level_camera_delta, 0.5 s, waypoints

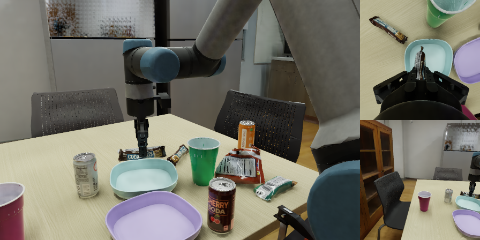R -107 301 712, 1 100 -1, 18 -1 -98, 17. Camera 389, 0 28 96, 100 0 0

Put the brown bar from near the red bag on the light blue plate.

R499555504500500500521
